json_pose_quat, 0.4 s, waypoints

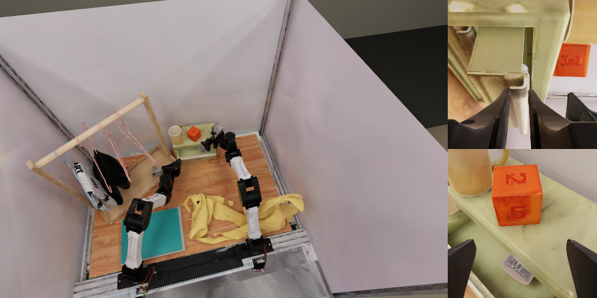R 610 -178 245, 77 64 -8, 64 -77 -2, 87. L 560 18 128, 97 -23 -7, 6 -3 100, 16. Camera -198 -96 1334, 54 -12 -83, -22 -98 0
{"right": {"position": [0.610, -0.178, 0.245], "rotation": [0.236, -0.696, -0.242, -0.634], "gripper": 0.087}, "left": {"position": [0.560, 0.018, 0.128], "rotation": [0.535, 0.575, 0.449, 0.426], "gripper": 0.016}}

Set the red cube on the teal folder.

{"right": {"position": [0.648, -0.142, 0.223], "rotation": [0.243, -0.702, -0.267, -0.614]}, "left": {"position": [0.613, 0.016, 0.126], "rotation": [0.538, 0.572, 0.447, 0.428], "gripper": 0.000}}
